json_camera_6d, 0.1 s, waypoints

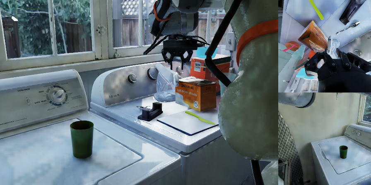R 175 -118 1142, 8 76 64, -99 0 13, 42. Camera 403, 0 -96 -28
{"arm": {"position": [0.175, -0.118, 1.142], "rotation": [-0.103, 0.647, -0.756, -0.991, -0.003, 0.132], "gripper": 0.042}}

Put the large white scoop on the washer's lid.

{"arm": {"position": [0.173, -0.124, 1.155], "rotation": [-0.090, 0.651, -0.753, -0.995, -0.025, 0.098], "gripper": 0.042}}
